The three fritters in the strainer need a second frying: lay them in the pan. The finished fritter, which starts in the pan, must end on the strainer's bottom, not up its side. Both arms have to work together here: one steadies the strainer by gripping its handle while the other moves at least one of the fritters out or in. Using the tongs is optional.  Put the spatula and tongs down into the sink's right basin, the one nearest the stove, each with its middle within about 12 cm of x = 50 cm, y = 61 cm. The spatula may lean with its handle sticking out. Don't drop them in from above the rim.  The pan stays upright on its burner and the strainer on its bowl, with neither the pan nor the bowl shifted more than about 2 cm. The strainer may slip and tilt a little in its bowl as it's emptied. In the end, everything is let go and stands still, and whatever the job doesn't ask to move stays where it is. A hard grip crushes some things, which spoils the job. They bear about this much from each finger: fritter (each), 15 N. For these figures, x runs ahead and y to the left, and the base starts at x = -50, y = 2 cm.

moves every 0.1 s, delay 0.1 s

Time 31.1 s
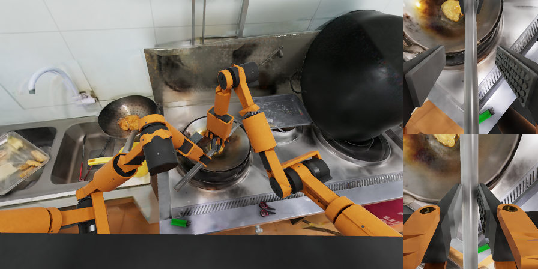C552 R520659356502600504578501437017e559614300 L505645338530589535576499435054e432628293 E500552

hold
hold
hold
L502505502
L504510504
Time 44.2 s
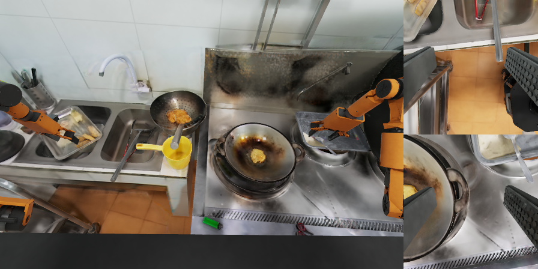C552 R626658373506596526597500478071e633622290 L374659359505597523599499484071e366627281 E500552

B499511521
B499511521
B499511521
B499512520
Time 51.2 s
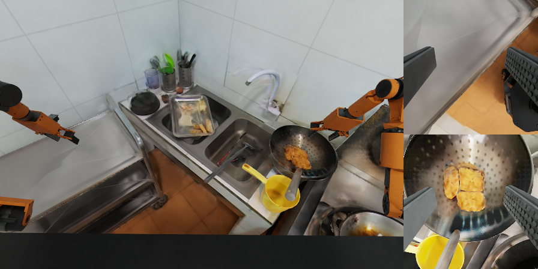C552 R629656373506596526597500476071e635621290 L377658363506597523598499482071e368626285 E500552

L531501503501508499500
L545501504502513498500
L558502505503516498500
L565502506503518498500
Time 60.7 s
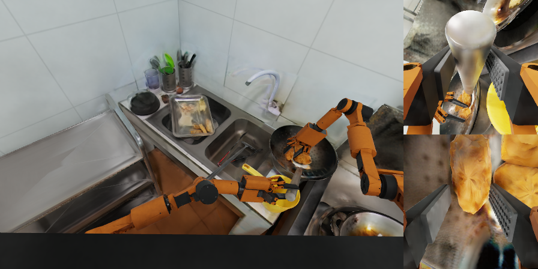C552 R616697377478598498592520467042e623616302 L588658314597523503482585450031e440640271 E500552

R500500500500500500495
R500500500500500500495e495500501
R500500500500500500495e495500502
R499501500500500500495
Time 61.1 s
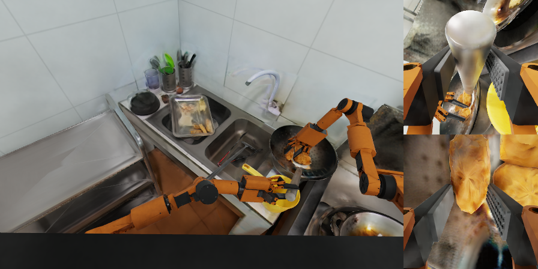C552 R616697377478598498592520466037e622616302 L588658314597523503482585450031e440640271 E500552

R500500500500500500495
R500500500500500500495
R500500500500500500508
R500494500
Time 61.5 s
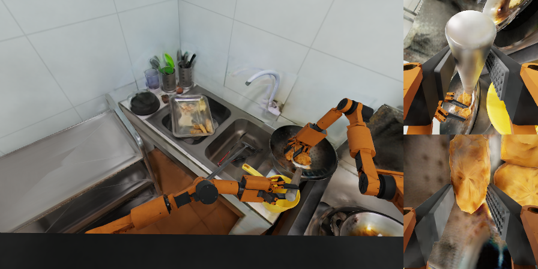C552 R616697377478598498592520466037e622616302 L588658314597523503482585450031e440640271 E500552

R500488500
R501477499
R501469498
R510464486500497498500
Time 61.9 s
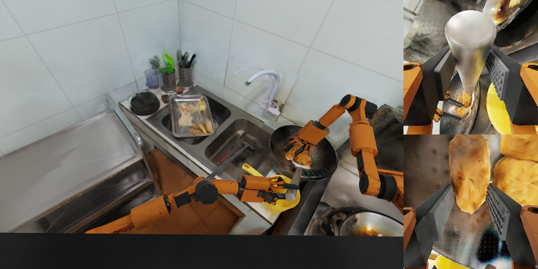C552 R615688376478597498592520467037e623617301 L588658314597523503482585450031e440640271 E500552

R517462474500494495500
R526469461500493493500
R530476454500492492500
R534488448500491492500
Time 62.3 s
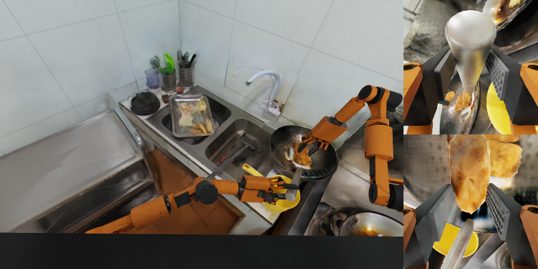C552 R625674362487599496597512477037e631620292 L588658314597523503482585450031e440640271 E500552

R535497446500490492500
R536501445500490491500
R535501446500491491500
R535501445500491491500
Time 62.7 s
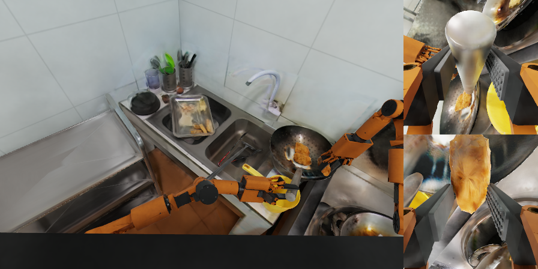C552 R638673339500600496600499492037e642626274 L588658314597523503482585450031e440640271 E500552

R536501445500490491500
R536501445500490491500
R536500445500491491500e524498441
R536500446500491491500e523493438
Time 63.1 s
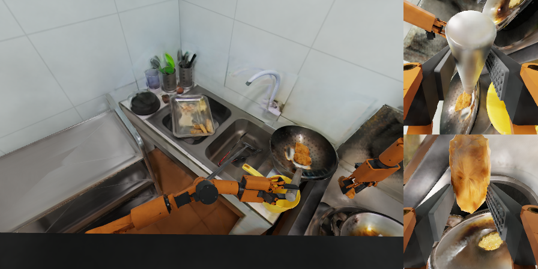C552 R653673316514599497599486508037e654625251 L588658314597523503482585451031e440640271 E500552

R536500446501491491500
R536500445500490490500
R536501444500490490500
R536504445500491491500
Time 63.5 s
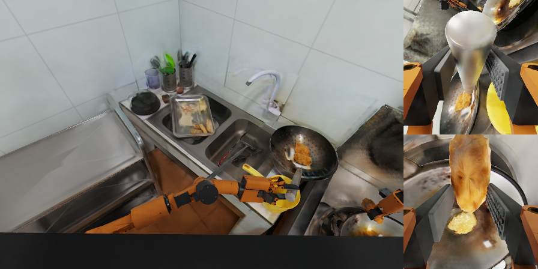C552 R667673294527596501594473522037e663616223 L588658314597523503482585451031e440640271 E500552

R536505445500490491500
R531506451500491492500
R527506456499493493500
R519504470499496495500
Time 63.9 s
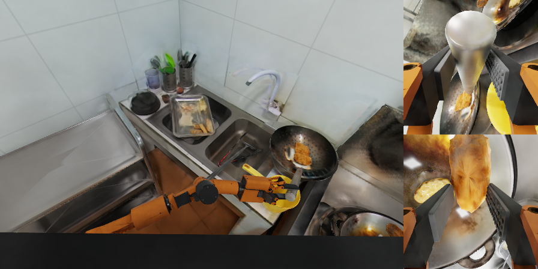C552 R679676274537593506586463534037e667600197 L588658314597523503482585451031e440640271 E500552

R511503481500498497500
R506501493e500489491
R503500498e503493498
R502499500
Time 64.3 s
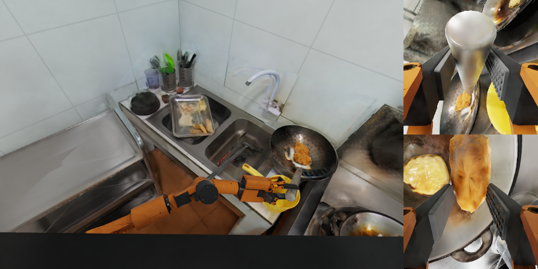C552 R682677270539592507585461536037e666594189 L588658314597523503482585451031e440640271 E500552

R502499501
R502499501
R502498501
hold
hold
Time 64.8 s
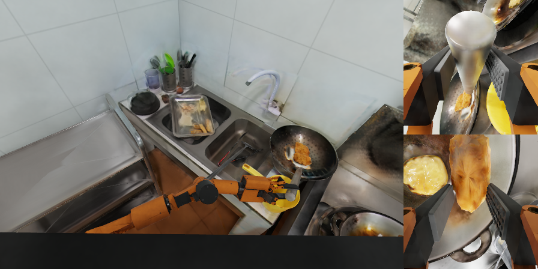C552 R682677270539592507585461535037e666593189 L588658314597523503482585451031e440640271 E500552

hold
R503506500
R505511499
R509521497499501499500
R512530497
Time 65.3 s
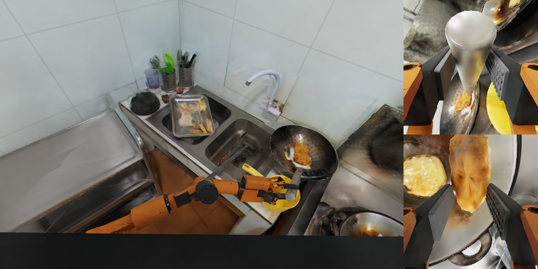C552 R684681269540591506585460535037e665595189 L588658314597523503482585451031e440640271 E500552

R513534498499501500500
R514535497499502500500
R512527499
R509521500
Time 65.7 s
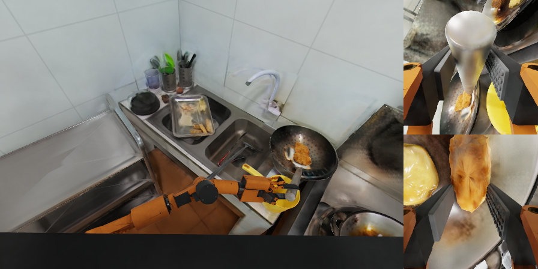C552 R690695268541591504585460534037e662601189 L588658314597523503482585451031e440640271 E500552

R506514501501500500516
R503510500500500500516
R502505500500500500512
hold
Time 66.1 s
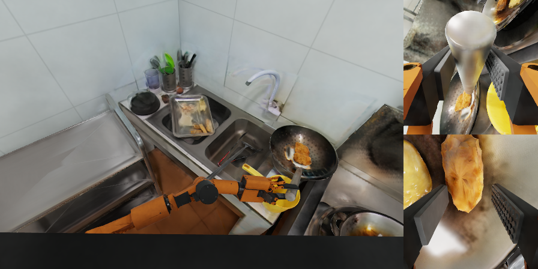C552 R692699268541591505585460534051e661603189 L588658314597523503482585451031e440640271 E500552

hold
hold
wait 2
R497494499
R494487499
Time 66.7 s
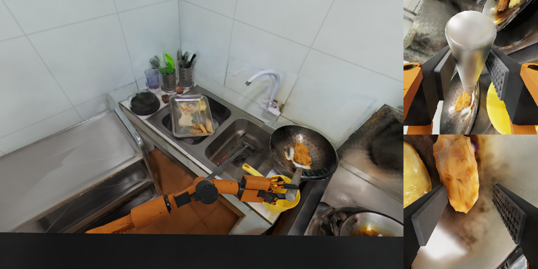C552 R692698268541591505585460534051e662602189 L588658314597523503482585451031e440640271 E500552

R488475501500500500520
R484464502499500500520
R482458516498497502515
R480455529497494503500
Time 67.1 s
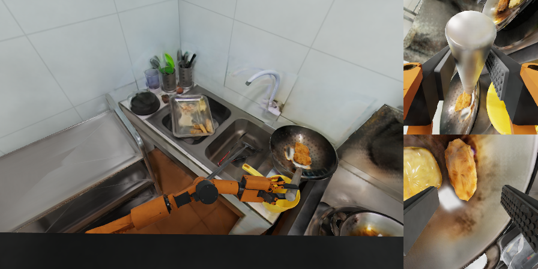C552 R685685270539592503586462535069e665600194 L588658314597523503482585451031e440640271 E500552

R478463544496491504500
R476473552495490505500
R474485558496490505500
R472494561496490505500
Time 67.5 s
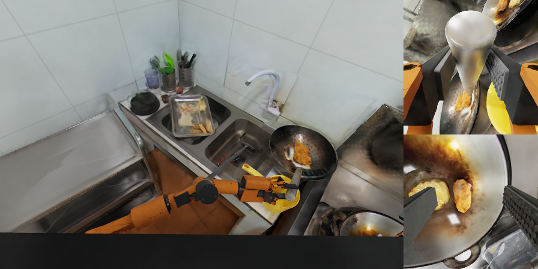C552 R675673290533594502581471550070e670606216 L588658314597523503482585450031e440640271 E500552

R470498562495490506500
R469498562495489506500
R469498562495489506500
R469498561495490506500
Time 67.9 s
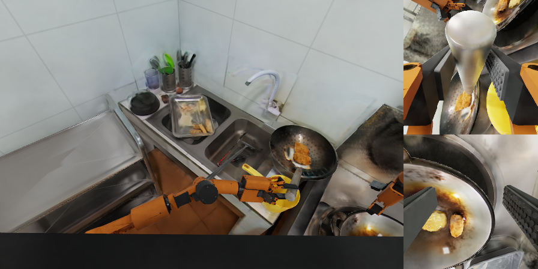C552 R663673314525597498574483565070e663618246 L588658314597523503482585450031e440640271 E500552

R469498561495490506500
R470499560495490506500
R469499560495490506500
R469499559495489505500
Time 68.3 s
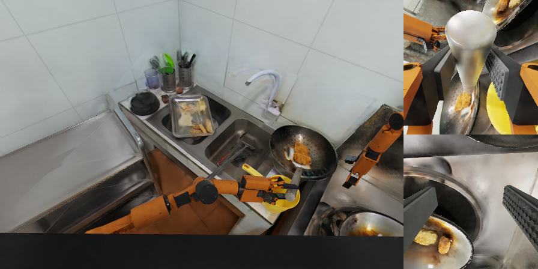C552 R651674338517598492564495577070e651619275 L588658314597523503482585450031e440640271 E500552

R469502559495489505500
R470506559494490506500
R473509551495491505500
R476509544496492504500
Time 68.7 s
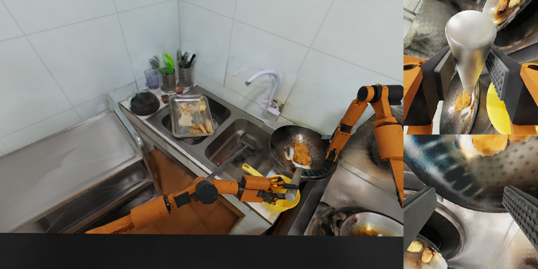C552 R639676362511598486551506586070e638612297 L587658314597523503482585450031e440640271 E500552

R484506531497495503500
R489503520499497502500
R495502508
R499500502
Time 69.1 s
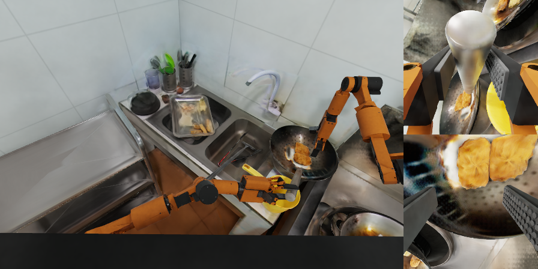C552 R634679370508598484546511588070e630606307 L588658314597523503482585451031e440640271 E500552

hold
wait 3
R503506498
R505513496501500499500
R510524492
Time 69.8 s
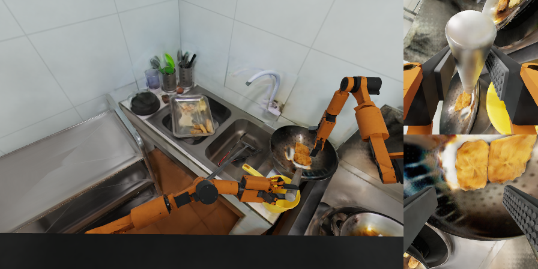C552 R635681370509598484546510588070e630607306 L588658314597523503482585451031e440640271 E500552

R515532489501500499500
R513532490
R510529492501499499500
R504521496e496511493
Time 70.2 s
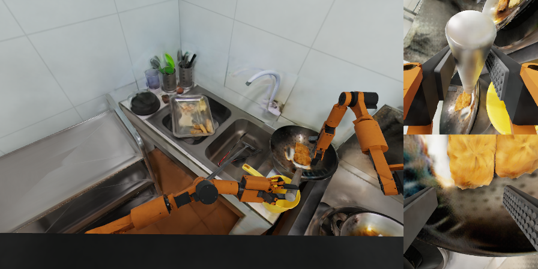C552 R640694366510598486546508589070e631612302 L588658314597523503482585451031e440640271 E500552

R499516498
R493509502
R491504504
R490503505
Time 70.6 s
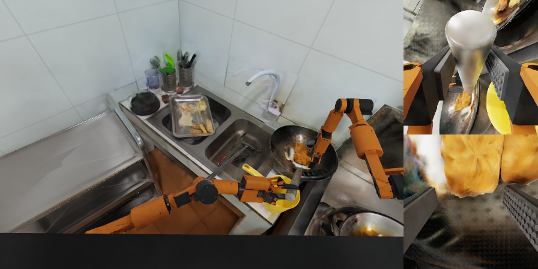C552 R638698367511598486545508589070e629614301 L588658314597523503482585451031e440640271 E500552

R490503506
R491503505
R493502503
R497500501500500500495
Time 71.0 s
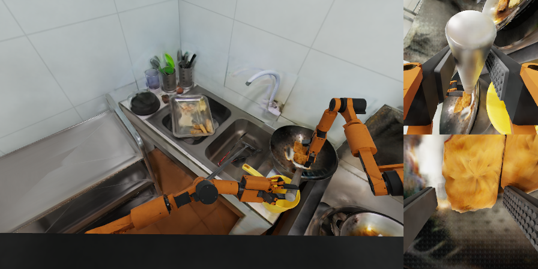C552 R635699369511598486546507589070e626614303 L588658314597523503482585451031e440640271 E500552

R499499501500500500495
R500500501500500500495
R500499501500500500495e494502500
R500499500500500500495e494503500
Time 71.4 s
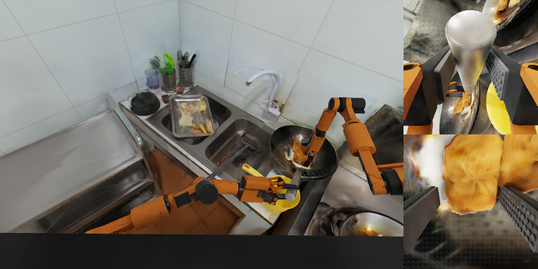C552 R635698369511598487545507589064e626614303 L588658314597523503482585451031e440640271 E500552

R499500499500501501495
R500500499500500500495
R500499501500500500495
R500500500500500500495
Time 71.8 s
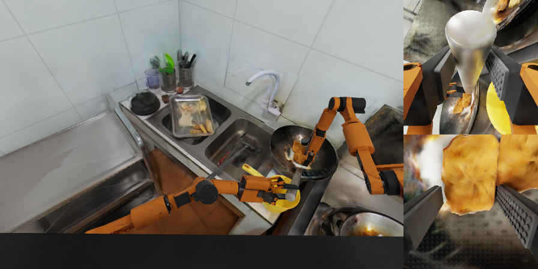C552 R635698369510599487546507589057e625614303 L588658314597523503482585451031e440640271 E500552

R500500500500500500495
R500500500500500500495
R500500500500500500495
hold
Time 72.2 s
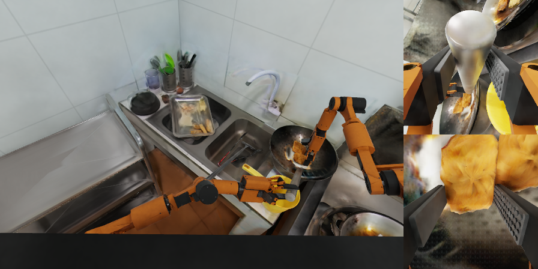C552 R635698370511599487546507589051e625614303 L588658314597523503482585451031e440640271 E500552

hold
hold
hold
R500494500500500500495
R500487500500500500495
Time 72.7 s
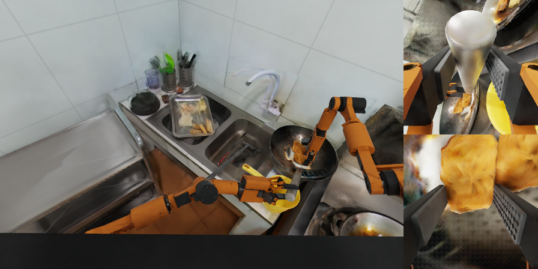C552 R635698369510598486546508589050e625614303 L588658314597523503482585451031e440640271 E500552

R500477499500500500495
R501469499500500500495
R506461488502498500495
R510456477504497500495
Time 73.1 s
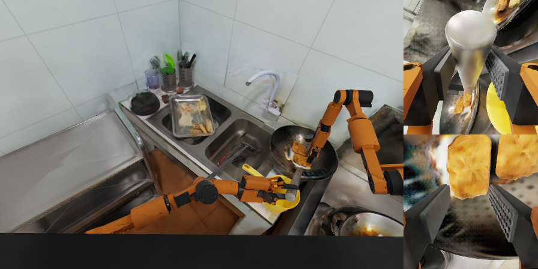C552 R635684368510599488544506590041e630615299 L587658314597523503482585450031e440640271 E500552

R517465460506495500495
R520473451507493500495
R524488443507492499495e535523435
R524498441509491499495e534521426
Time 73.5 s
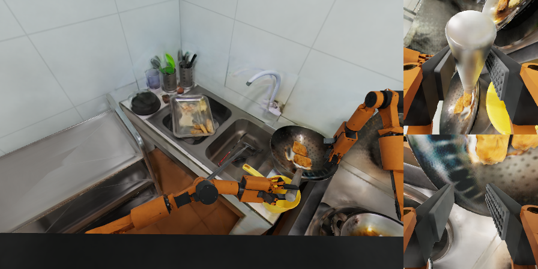C552 R642672349511599499535497594035e644621279 L588658314597523503482585451031e440640271 E500552

R524502438509492500495
R525501439508492500495
R524501439508491499495
R524501439508491499495
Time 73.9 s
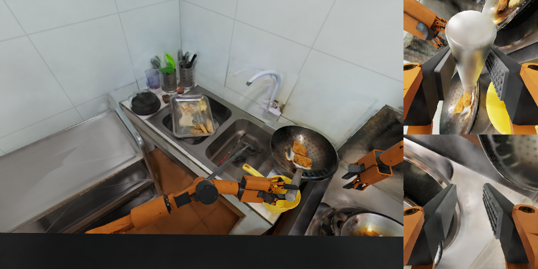C552 R651672324511598514522483596028e657622244 L588658314597523503482585451031e440640271 E500552

R524502438508491499495
R524501438508491499495
R523505437507492500495
R523508437507492500495
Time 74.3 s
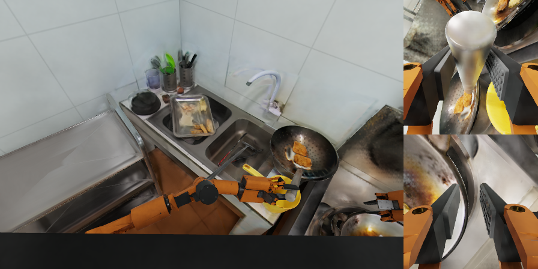C552 R661672300509595529507470595021e663608202 L588658314597523503481585451031e440640271 E500552

R519512443506494500495e469463416
R516513451506496500495e466471435
R511510467504497500495
R507507478502499501495
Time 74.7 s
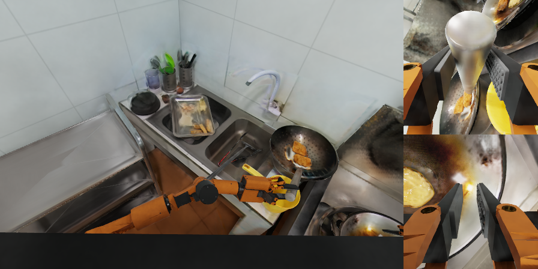C552 R667677280506593537499463593014e654595175 L588658314597523503482585451031e440640271 E500552

R503503492501499501495
R500501497500501501495
R500500500500500500495
R500500500500500500495
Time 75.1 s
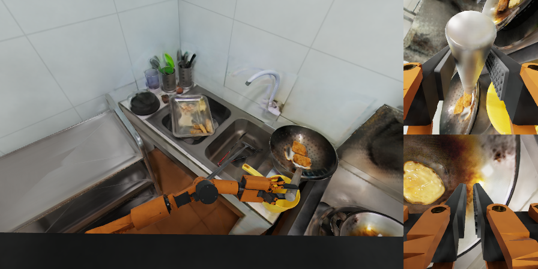C552 R668677279505592539498461592004e650594171 L588658314597523503482585450031e440640271 E500552

hold
hold
hold
R498498506499501500540
R496496511498501500540
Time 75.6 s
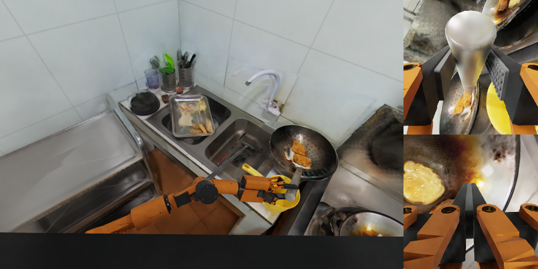C552 R668677279505592538499462593008e653594174 L588658314597523503482585450031e440640271 E500552

R492490524497502499540
R488486534495504500540
R483488547494505500531
R481493555492506499519
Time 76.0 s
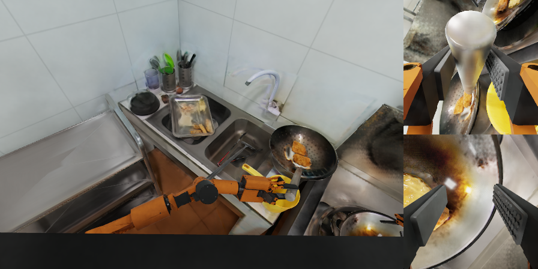C552 R662674292506595530507469595064e662599192 L588658314597523503482585450031e440640271 E500552

R481494560492505498506
R482494563493506499500
R480495564493507500500
R477495563492507500500
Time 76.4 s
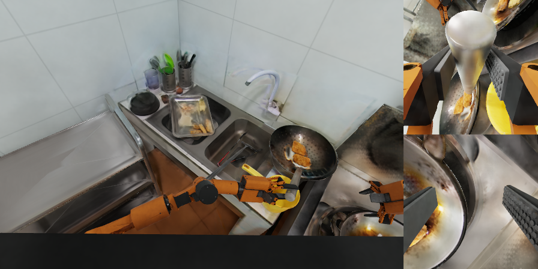C552 R654673315510598516516482597070e667612231 L587658314597523503482585450031e440640271 E500552

R475496562492507500500
R474497562493507501500
R475497561493507501500e465500583
R476498559492507501500
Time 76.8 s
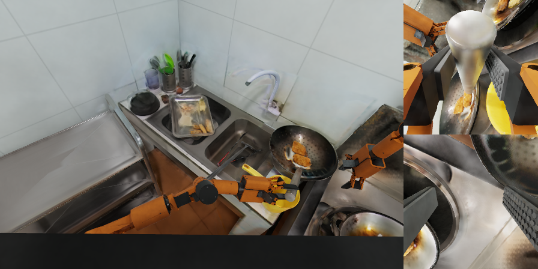C552 R645673340510599503528495596070e652620269 L587658314597523503482585450031e440640271 E500552

R476503558492507500500
R476508557492507500500
R479511549493506501500
R482512542494505501500
